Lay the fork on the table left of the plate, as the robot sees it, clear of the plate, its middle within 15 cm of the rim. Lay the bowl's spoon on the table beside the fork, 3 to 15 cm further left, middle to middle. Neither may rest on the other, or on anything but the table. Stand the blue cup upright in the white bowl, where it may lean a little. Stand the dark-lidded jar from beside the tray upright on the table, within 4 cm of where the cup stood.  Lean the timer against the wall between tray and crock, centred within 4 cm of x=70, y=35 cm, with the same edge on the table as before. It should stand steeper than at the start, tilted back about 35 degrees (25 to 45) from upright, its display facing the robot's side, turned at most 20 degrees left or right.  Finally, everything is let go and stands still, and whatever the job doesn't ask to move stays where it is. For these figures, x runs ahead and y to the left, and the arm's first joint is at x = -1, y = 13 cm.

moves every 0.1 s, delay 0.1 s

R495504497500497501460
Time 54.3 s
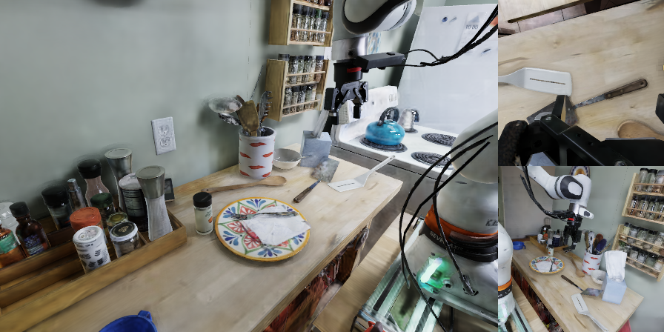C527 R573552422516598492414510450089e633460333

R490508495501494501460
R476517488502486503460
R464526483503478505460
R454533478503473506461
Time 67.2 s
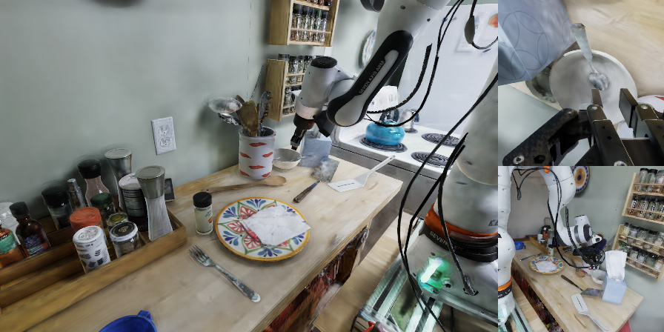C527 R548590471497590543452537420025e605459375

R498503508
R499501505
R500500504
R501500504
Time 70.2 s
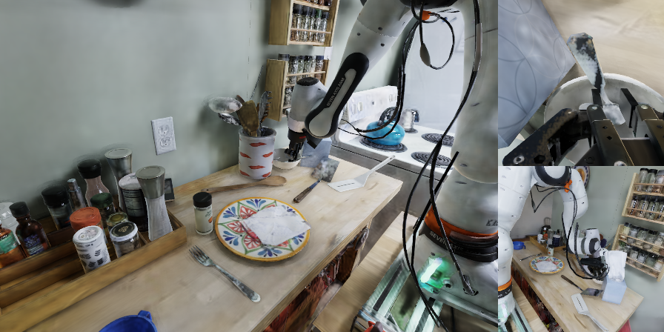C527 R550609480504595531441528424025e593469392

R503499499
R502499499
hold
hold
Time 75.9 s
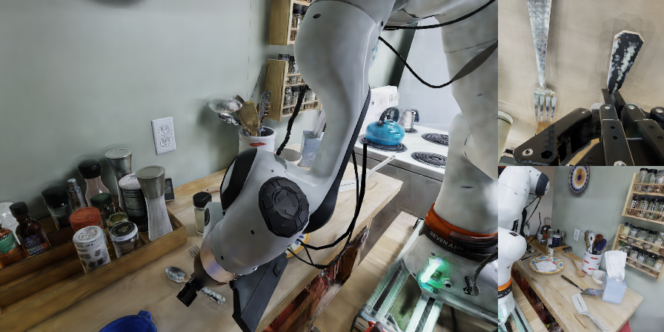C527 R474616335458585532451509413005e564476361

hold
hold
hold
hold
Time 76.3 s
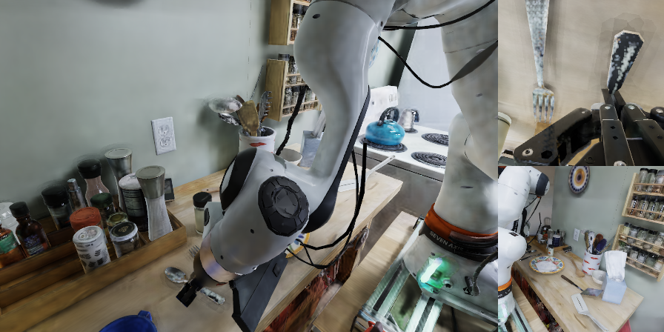C527 R474616335458585532451508413005e564476361

hold
R501499501500500500523
R501499501500500500523
R501499501500500500521
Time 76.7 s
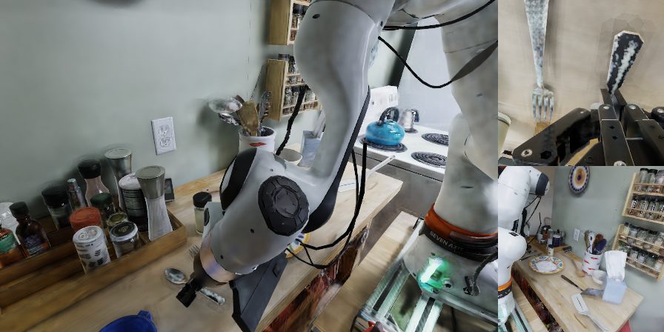C527 R474616335458585531451508413017e564476361

R501499501500500500511
R503493500
R504486500
R508469498500499500500
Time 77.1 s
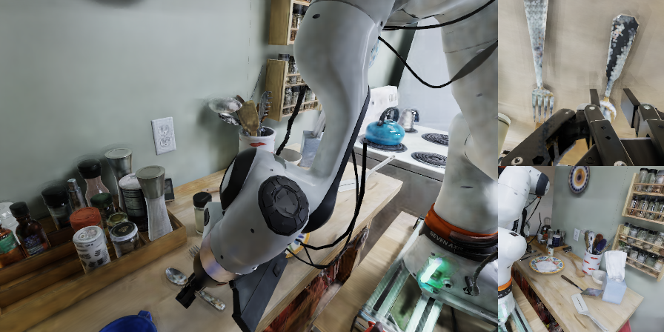C527 R473616335458585531451508413028e565475361

R512453496501497500500
R512451494500487498512
R511454494500477496512
R506467494499462493508
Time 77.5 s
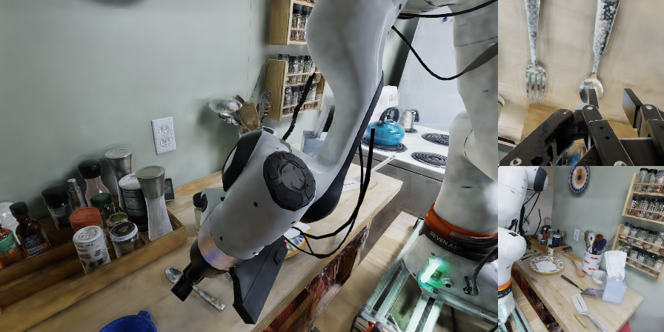C527 R472606331455585526458505410036e570471360

R501480495499455491500
R500490498500462492500
R499496496501465492500
R498498491501469493500
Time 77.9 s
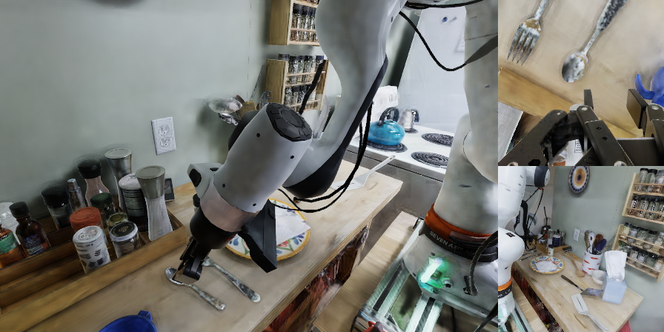C527 R470599330454588507496505400040e575468364

R497500486500468492500
R496500486499468493500
R494502487500465492500
R493501488499467493500
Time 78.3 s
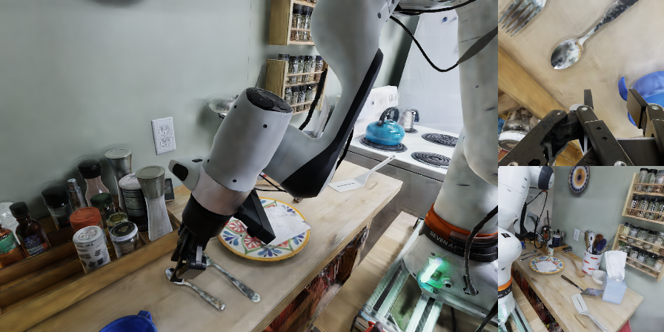C527 R468597327460591493532506405040e574470371

R490501487500463492500
R490500487500468493500
R485498483501460491500
R483496480501451489500
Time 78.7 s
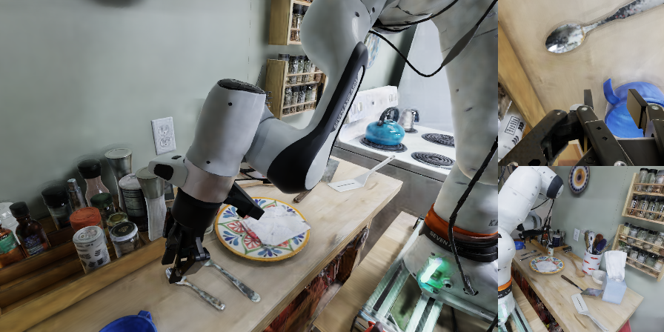C527 R466597326468593485558507419040e572475381

R481494478502445489500
R479493477501444489500
R483494479499455491500
R487497481498466492500
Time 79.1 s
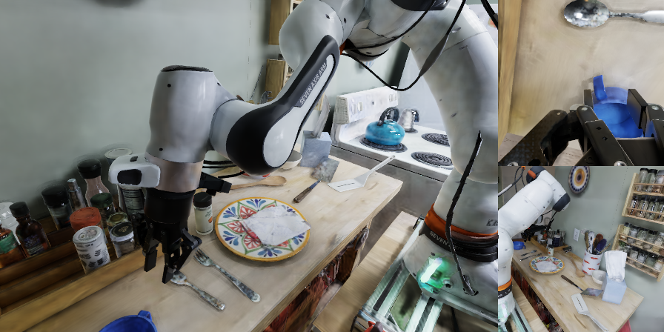C527 R460595323487597481593505463040e565486391

R494499482498479494500
R499498485498488495500
R502496488498493495500
R503495491498495496500
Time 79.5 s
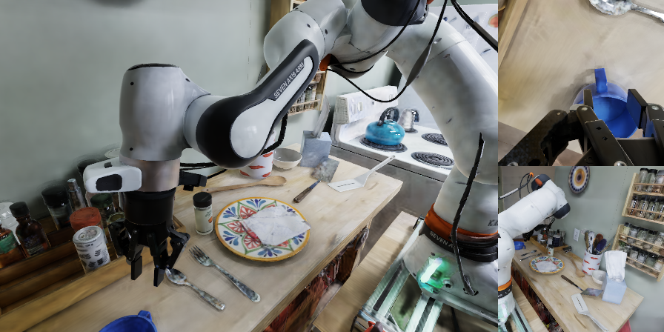C527 R458596321492597479597503477040e561493392

R504495492498496496500
R504495492498497496500
R504496493498498497500
R502497495
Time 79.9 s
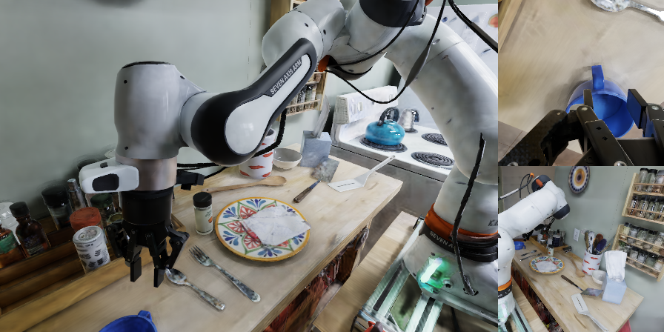C527 R458595320495597478598501480040e560494392

R501499498
hold
hold
hold
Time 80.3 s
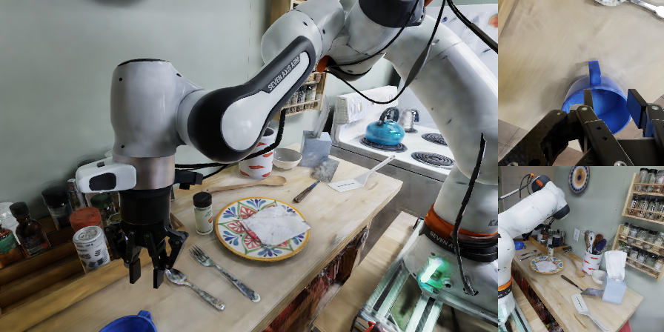C527 R459595319496597477598499481040e560494392

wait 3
R500508500502500500500
R499517499503500500500
R498530497505500499500
R496540495507500500500
R494540495507501500500
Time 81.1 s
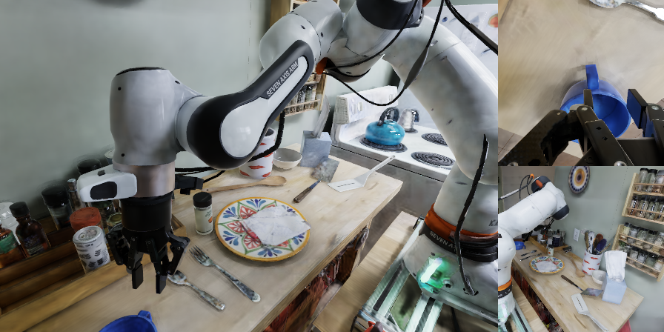C527 R460599318498598478598497481040e558495391

R492537495506501501500
R490529497505502502500
R490523499504502503500
R490515501503503504500
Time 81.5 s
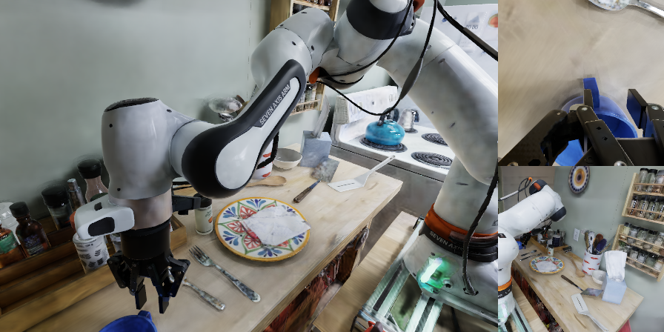C527 R460609316501599483598496483040e554498387

R491509501503503504500
R492505501502502504500
R492504501502502504500
R492504501502502503500
